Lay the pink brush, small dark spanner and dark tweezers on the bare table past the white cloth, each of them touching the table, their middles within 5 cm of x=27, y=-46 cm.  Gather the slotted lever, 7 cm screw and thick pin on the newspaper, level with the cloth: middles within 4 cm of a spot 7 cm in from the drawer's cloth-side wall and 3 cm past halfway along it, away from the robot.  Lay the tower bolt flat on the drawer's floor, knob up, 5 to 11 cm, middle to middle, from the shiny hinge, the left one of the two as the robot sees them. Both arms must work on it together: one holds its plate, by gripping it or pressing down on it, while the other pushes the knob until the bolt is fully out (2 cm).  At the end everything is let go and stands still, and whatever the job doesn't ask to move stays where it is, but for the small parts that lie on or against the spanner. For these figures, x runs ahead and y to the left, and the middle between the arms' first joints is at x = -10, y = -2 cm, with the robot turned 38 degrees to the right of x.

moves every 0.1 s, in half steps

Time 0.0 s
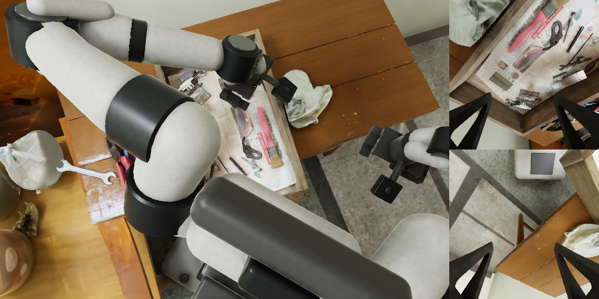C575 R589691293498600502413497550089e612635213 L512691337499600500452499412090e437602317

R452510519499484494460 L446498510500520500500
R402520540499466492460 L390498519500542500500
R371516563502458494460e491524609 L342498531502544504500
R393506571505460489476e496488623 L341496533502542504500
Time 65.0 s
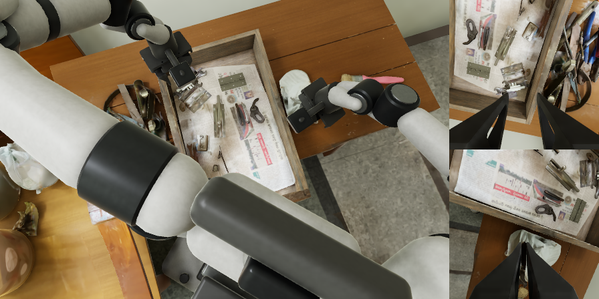C575 R549701326464593504447476581008e609625250 L471690345514597479414501449041e431584300

R613520552502538487493
R612520556504538488493
R614518565505540486493
R608534558505538486493
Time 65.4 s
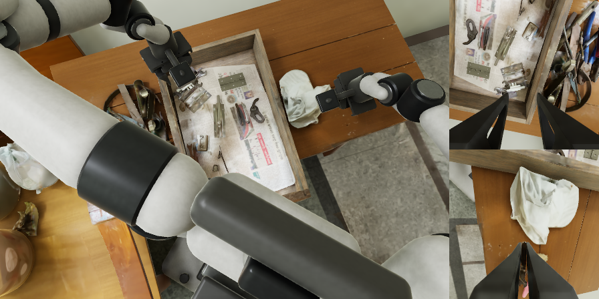C575 R573705337477596513469480593008e609625249 L471690345514597479414501449041e431584300

R603544559507538487493e489538515
R588558559505536489493e484552523
R582570554504534491493
R556578538503526492493
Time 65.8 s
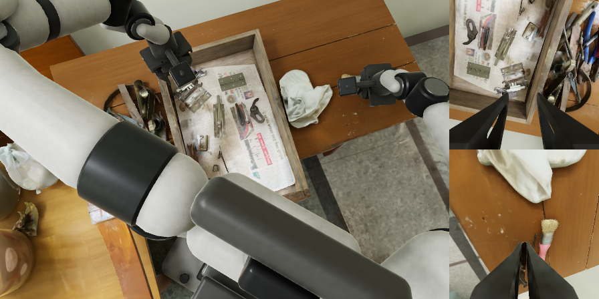C575 R592715346489597520490479597008e607632253 L471690345514597479414501449041e431584300

R535572530504520495493
R508564523504508498493
R497556515
R491534509
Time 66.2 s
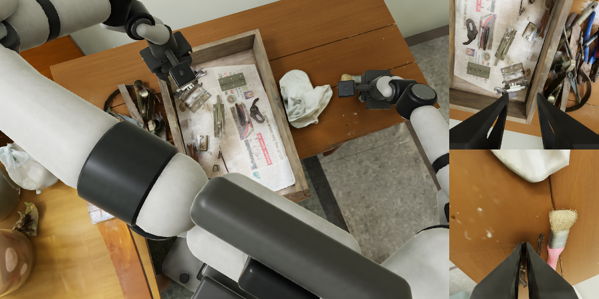C575 R598729349494598521499479598007e602640257 L471690345514597479414501449041e431584300

R490516507
R495502511503498502514
R496498509503498502508
R495500506503498500506
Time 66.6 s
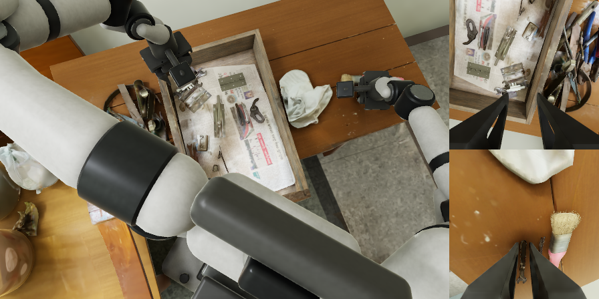C575 R598730350493597521499479598016e601641258 L471690345514597479414501449041e431584300

R494500505
R494500505
R495500504
R496500502
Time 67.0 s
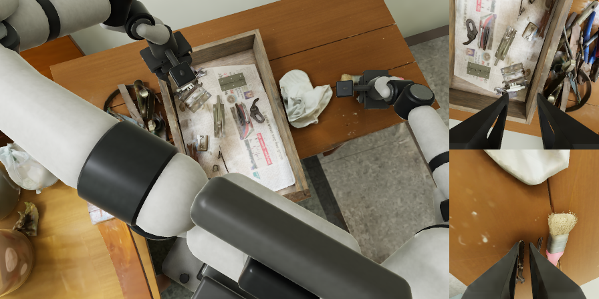C575 R598730351493597523499477597015e601641258 L471690345514597479414501449041e431584300

hold
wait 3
R500468493
R499434484
R498412472
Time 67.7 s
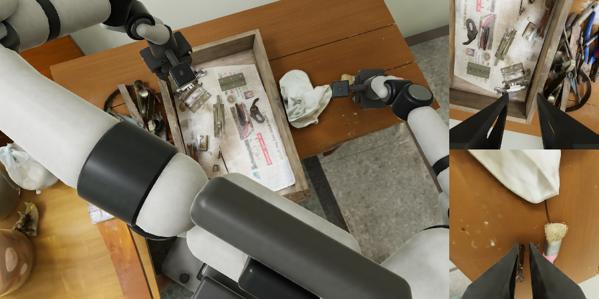C575 R593723349491597523496476597015e604638255 L471690345514597479414501449041e431584300

R513404465
R502408452
R488412445
R497446463
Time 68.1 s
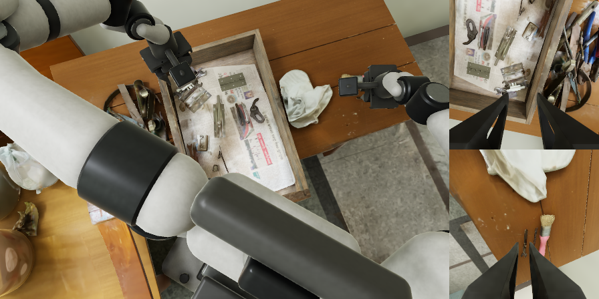C575 R590705342492597524496476597015e610627246 L471690345514597479414501449041e431584300

R512480484e507492483
R513500492496504499500e502506494
R509504491
R506502495
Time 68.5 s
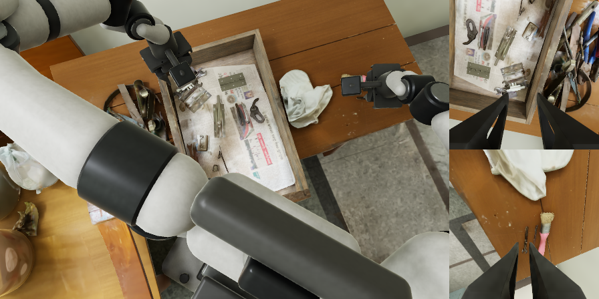C575 R591704341492597523497476597015e611626245 L471690345514597479414501449041e431584300

R506500495
R505500496
R504498498
hold
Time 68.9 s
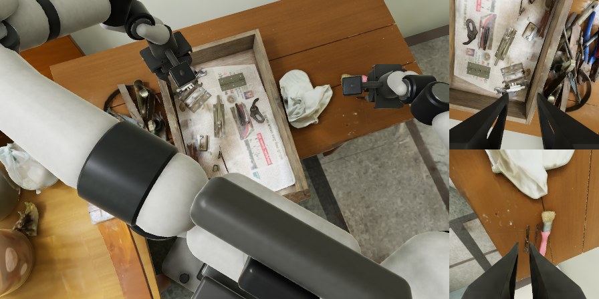C575 R592704341493597523498477597015e611626245 L471690345514597479414501449041e431584300

hold
hold
hold
hold
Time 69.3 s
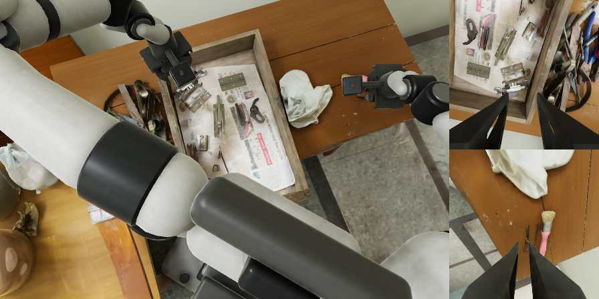C575 R592704341493597522498477597015e611626245 L471690345514597479414501449041e431584300

hold
hold
hold
hold
